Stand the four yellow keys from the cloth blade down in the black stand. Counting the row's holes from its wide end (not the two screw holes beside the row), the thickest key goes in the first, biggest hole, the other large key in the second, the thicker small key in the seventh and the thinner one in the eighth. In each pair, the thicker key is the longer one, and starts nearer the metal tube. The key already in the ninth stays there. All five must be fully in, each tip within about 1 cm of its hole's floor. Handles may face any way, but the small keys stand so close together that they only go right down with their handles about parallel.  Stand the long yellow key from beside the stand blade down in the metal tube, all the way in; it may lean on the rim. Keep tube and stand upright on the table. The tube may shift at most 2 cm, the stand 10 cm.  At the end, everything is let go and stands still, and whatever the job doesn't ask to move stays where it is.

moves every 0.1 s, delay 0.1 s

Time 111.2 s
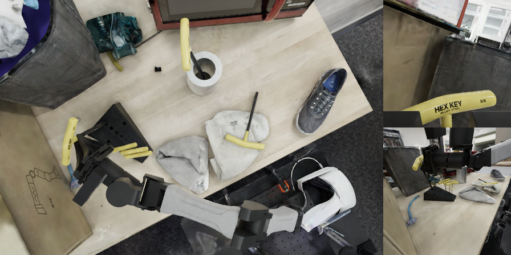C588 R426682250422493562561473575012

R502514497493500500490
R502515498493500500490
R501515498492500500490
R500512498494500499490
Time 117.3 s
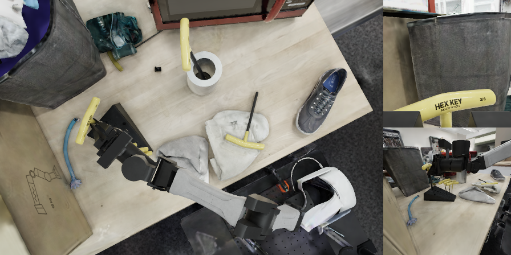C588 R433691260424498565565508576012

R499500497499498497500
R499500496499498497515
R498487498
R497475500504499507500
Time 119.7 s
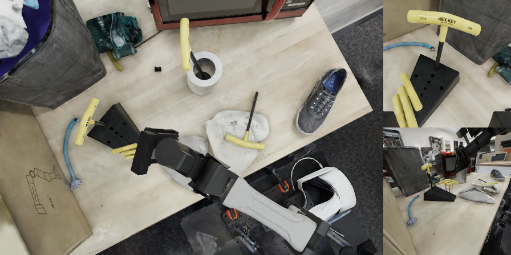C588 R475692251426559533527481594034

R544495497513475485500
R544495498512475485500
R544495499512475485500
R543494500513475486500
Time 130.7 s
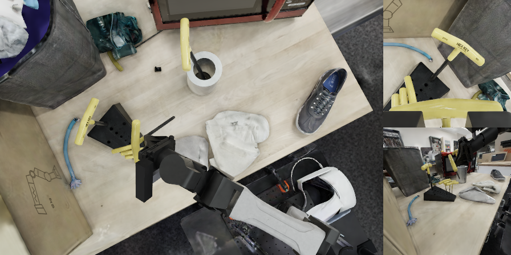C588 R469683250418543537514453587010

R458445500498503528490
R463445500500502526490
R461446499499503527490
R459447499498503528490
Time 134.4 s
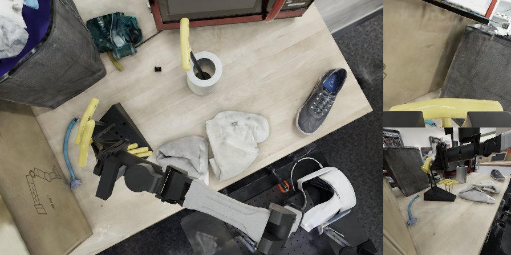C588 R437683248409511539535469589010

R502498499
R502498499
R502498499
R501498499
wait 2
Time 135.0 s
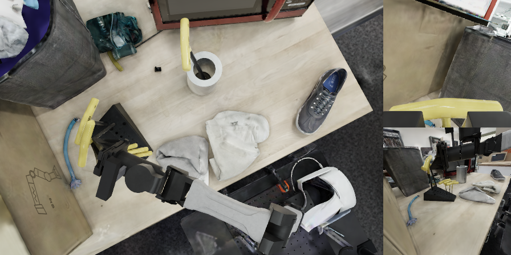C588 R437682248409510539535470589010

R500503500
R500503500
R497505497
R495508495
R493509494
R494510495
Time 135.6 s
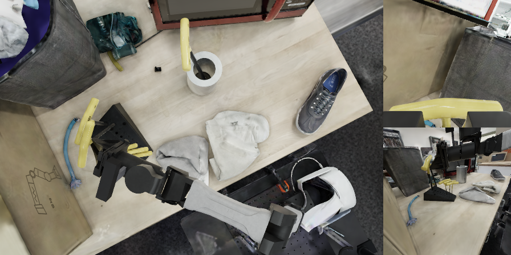C588 R437682247408510539535470589010

R493511497
R493513499
R492515499
R491517499
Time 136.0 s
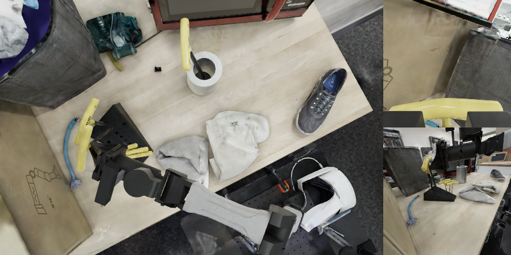C588 R436682245408510538534470589010

R491516500
R492516502
R493516504
R493516504
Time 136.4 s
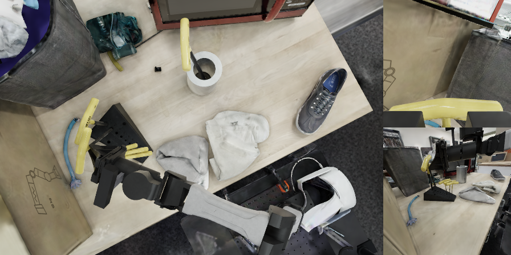C588 R435682243408510538534470589010

R493516504
R493516504
R493516504
R493515503
R495512502
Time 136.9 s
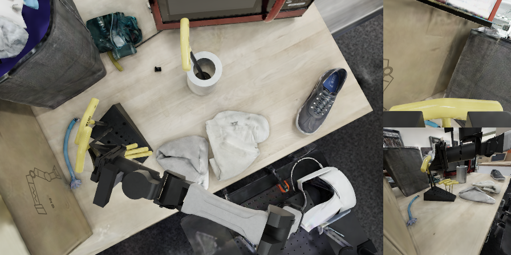C588 R435684244408510539535469589010

R497506501
hold
R500495500
R500496499
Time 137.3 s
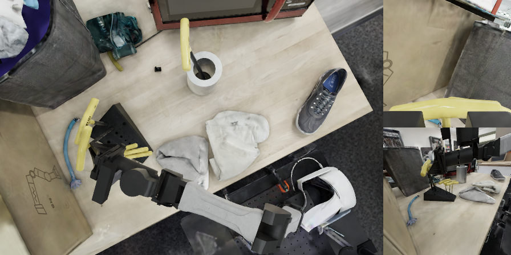C588 R434687245409511539534469589010

R500497499
R500498499
hold
hold
hold
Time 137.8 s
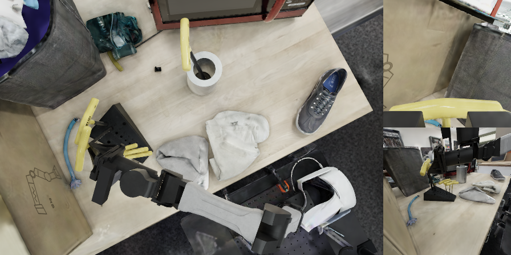C588 R434686244409510539535469589010

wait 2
R500503500
R499507501500500499490
R499507501
R499510501500500498490
R498513501
R498513501
R497515502499500497490
R497518502499500497490
R497518502499500497490
R498515501499500497490
R499513501
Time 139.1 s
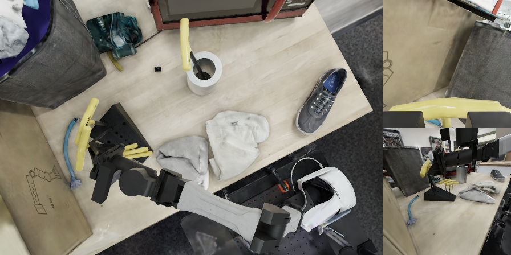C588 R433688245409511539534469589010

R499511501
R499511501
R499511501
R499511501
R499509501
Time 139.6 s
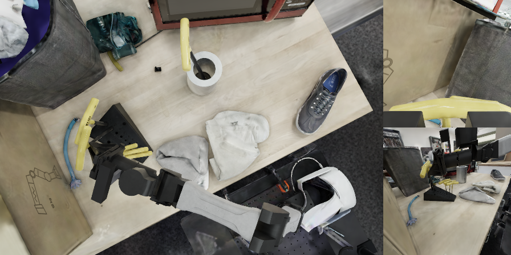C588 R433689245409512539534469589010

R500506501
R501504500
R501504500
R501504500
R501504500
R500504500
R501504500
R500504500
R500504500
R500504500
R501504500
R500503500
R501503500
R500503500
R500503500
R500503500
R501503500
R500503500
R498505501
R497507503498500499490
R496507503
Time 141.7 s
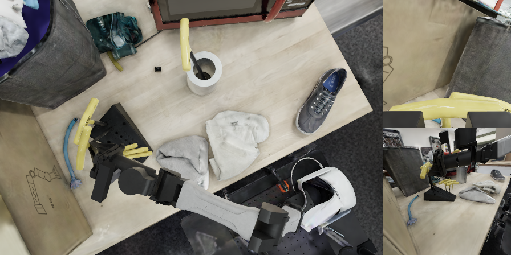C588 R433690245409512539534469589010

R495509503497500499490
R493510501496499499490
R494511501495499499490
R495513501495499498490
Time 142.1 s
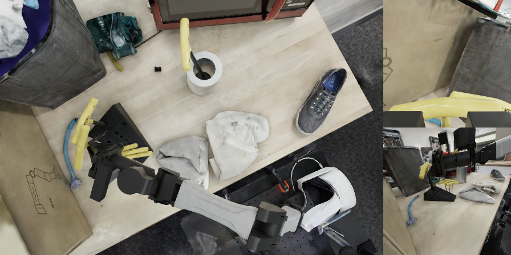C588 R431690245409511539534470589010

R497513501495500498490
R498512500495500498490
R498512500496500498490
R498512500496500498490
R498512500496499498490
R498512500496499498490
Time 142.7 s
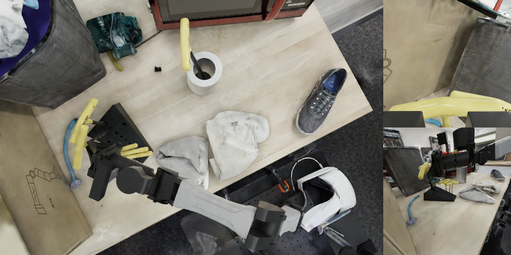C588 R431690245409511539535471589010

R499512500496500497490
R500512500497500497490
R501512500497499497490
R501511499498499496490
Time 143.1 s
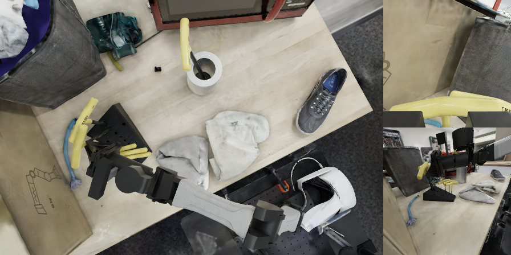C588 R430690245409511539535473589010

R501511499498499496490
R501511500498500496490
R501511499499500496490
R502511499499500496490
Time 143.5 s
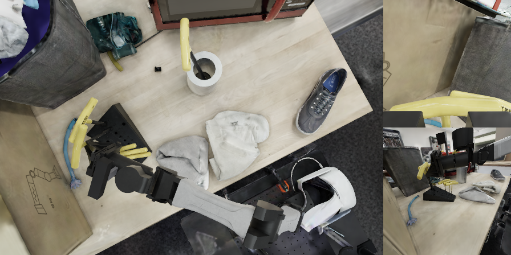C588 R430690245409511539535473590010

R502511499499500497490
R502510500499500497490
R502509502498500497490
R503507504498499498490
R504505506497499498490
R504503508
R505501511498501499490
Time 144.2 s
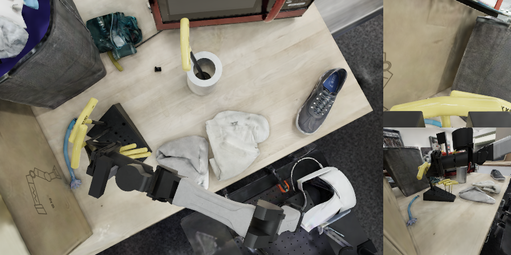C588 R430690245408511537533475591010

R506500513498502500490
R506499514498503500490
R508498516497503502490
R510498517496503503490
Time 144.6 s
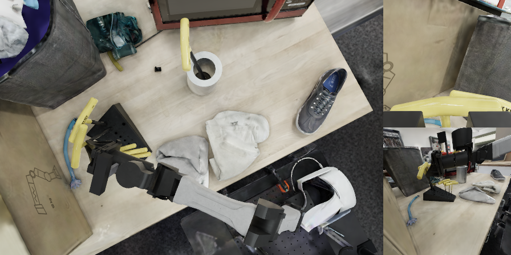C588 R430690246407512534531477592010

R511497518496504504490
R511498517497505504490
R513499518497505504490
R514501518497505505490
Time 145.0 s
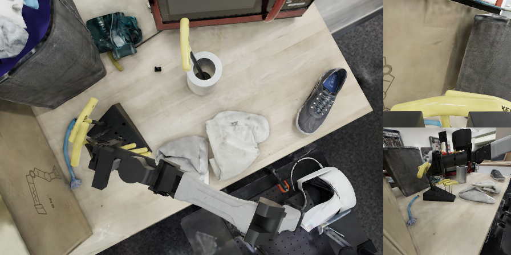C588 R430690247406511532530484594010

R516502519496505505490
R517503520496505504490
R517503520495505504490
R518504519494505504490
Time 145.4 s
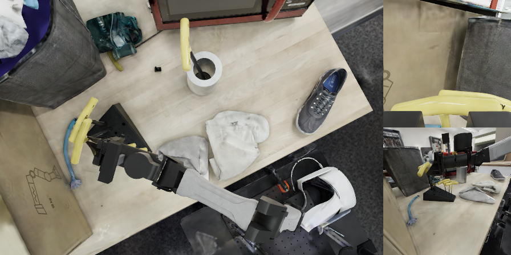C588 R431690248405506531530490595010

R517504517495506503490
R517505515495505503490
R515504511494504504490
R512500505496502505491
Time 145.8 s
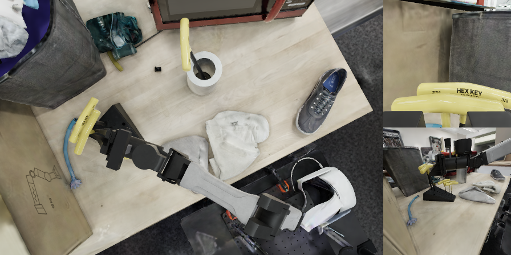C588 R435694254406506535535500594009

R509492502498501507491
R507484500500501509492
R507485499501500508492
R506488497502500506492
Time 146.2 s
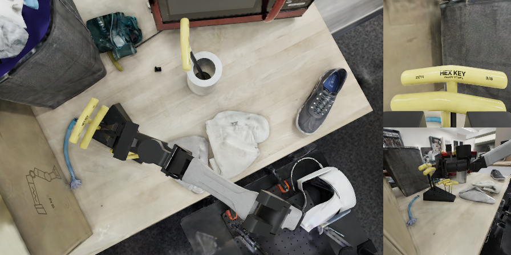C588 R436697256407505536536506593008

R505491496503500504492
R504491496503500503492
R504494496504500503492
R504497496504500502492
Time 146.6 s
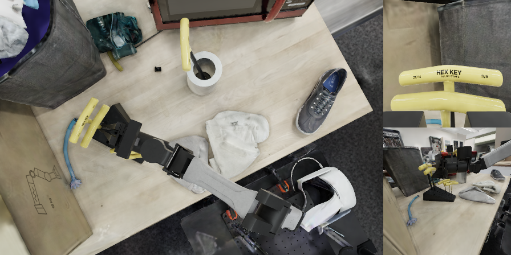C588 R437697256407503536536508593008

R504496495504500502492
R504499496503500501492
R504502496503500500492
R503502496503500500492
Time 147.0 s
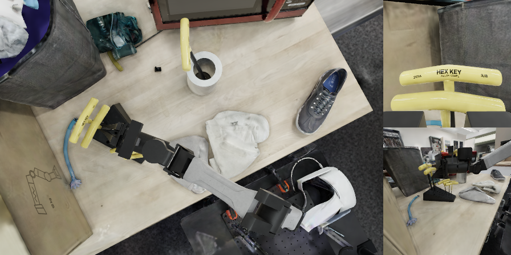C588 R437697256407501536536508593008

R503505496
R503508496
R503508496
R503508496
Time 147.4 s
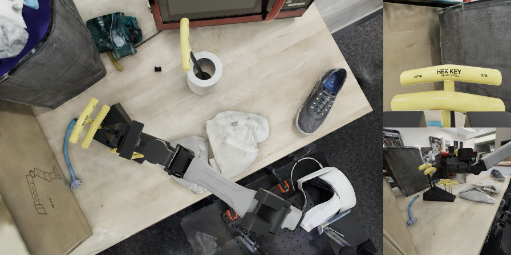C588 R437697256407499536536508593008

R503508496502500498492
R503505496502500498492
R503502496502500498492
R503499496502500498492
R503499496502500498492
R503499496502500498492
R503499497502500498492
R503499496502500498492
R503499496502500498492
R503499496502500498492
R503499496502500498492
R503499496502500498492
R503499496502500498492
R503497496502500498514
R503494496502500498500
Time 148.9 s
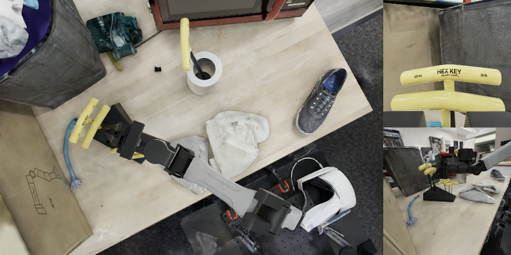C588 R437697256407499536536509593008

R503493496502500498515
R502491494503499498500
R500490492505499498500
R501490493506499498500
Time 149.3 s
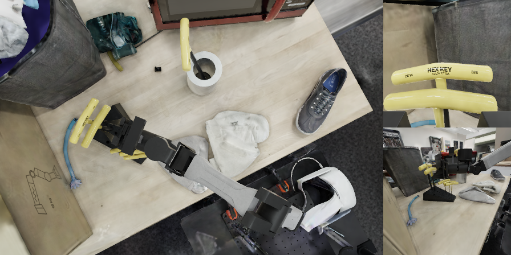C588 R438698258407501537537512592024

R506485491505499495500
R512481489504499492500
R522474486502499487500
R528465484502499485500
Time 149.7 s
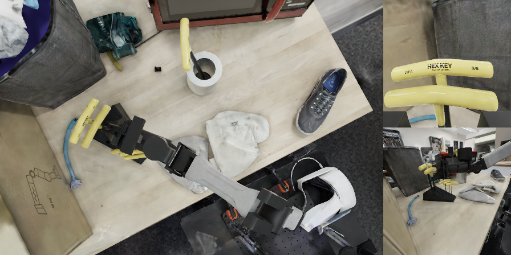C588 R440700257407510537538513592024

R537452479502499483516
R543438475502498483516
R534435479506498491509
R521433486510498500500
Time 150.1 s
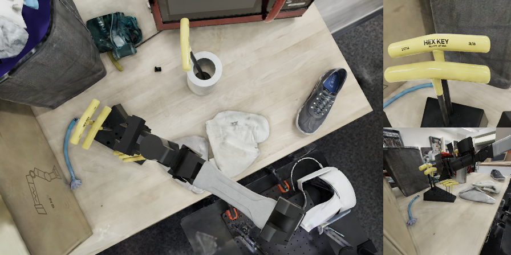C588 R450702252413535534541513590041

R520433482512499503500
R524431476512501503500
R519427479513501506500
R512429484514500509500
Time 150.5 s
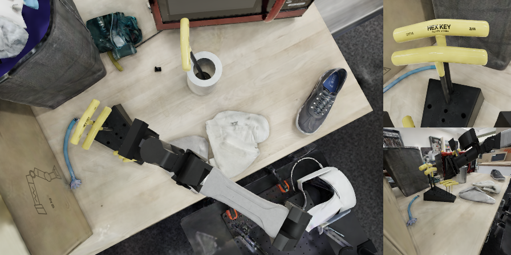C588 R458699246418548532543512590040

R514434486514501509500
R521437483513503506500
R528434477513505505500
R522433482514504508500
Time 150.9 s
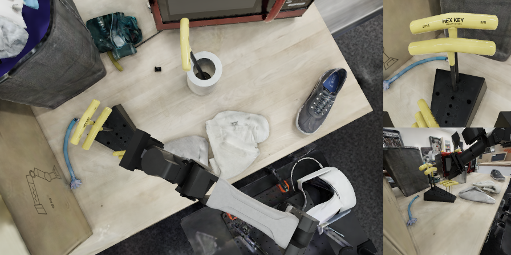C588 R463698239422554532544510589040

R521435484514505509500
R516441493513505510500
R518446493512506509500
R516445491511505509500
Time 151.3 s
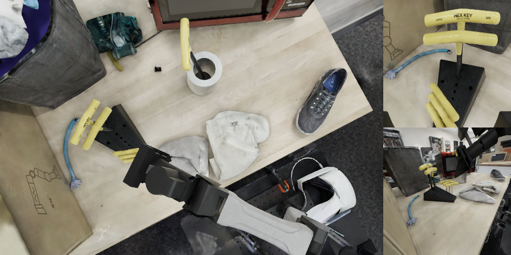C588 R467694234425557534545506589040

R516443490511505510500
R514441491512504512500
R512440494512504513500
R510441496512503513500
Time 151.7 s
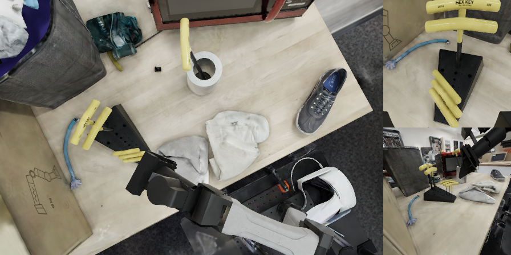C588 R472694230429561536548504588040

R508443498511503513500
R507443498511503514500
R506442497511503514500
R504439497512502515500
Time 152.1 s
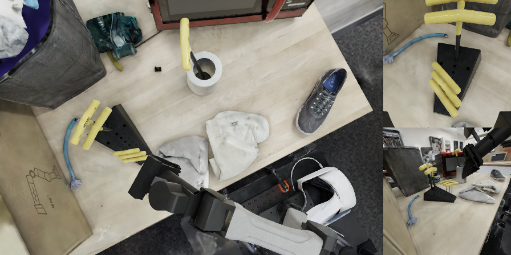C588 R475694228433564537550502587040

R502439499512502516500
R500439502512501517500
R499438504512501518500
R498437504512501519500
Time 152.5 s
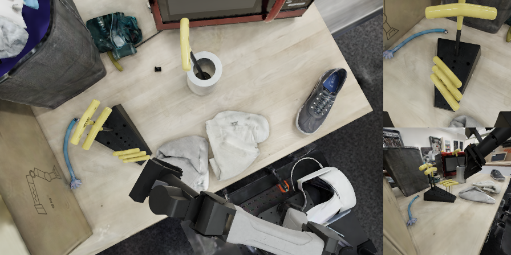C588 R476695226435566537550501586040

R498437505512501519500
R497440504511501518500
R494450504510500516500
R490463505508499513500
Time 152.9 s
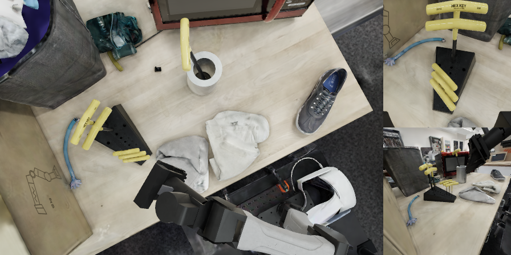C588 R478687226431560541552500586040

R488475505506499510500
R489484504504499507500
R491488503502499506500
R494491501501500504500
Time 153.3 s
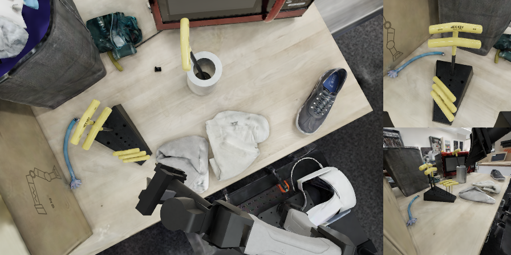C588 R477681227427553544551499586040

R496495500
R498499500
R500502500
R500504499
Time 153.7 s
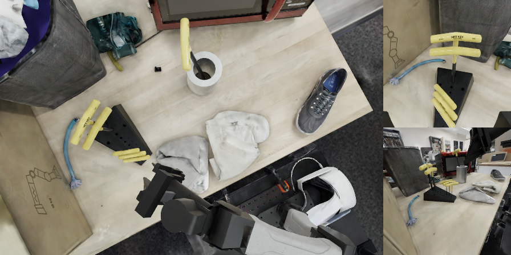C588 R475679228425549545551500586040

R500504499
R500504499
R501504499
R501504500
R501504500
R501504500
R501504500
R501504499
R501504500
R501504500
R501503500
R501503499
R501503500
R501503500
R501503500
R500503500
R500503500
R500503500
R500502500
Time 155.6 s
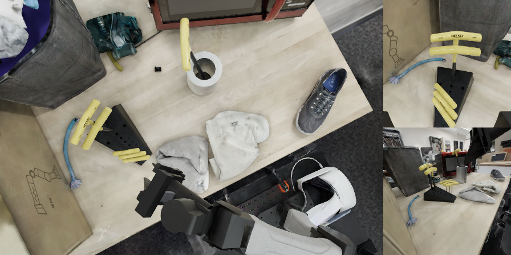C588 R475679228425550544551500586040

done
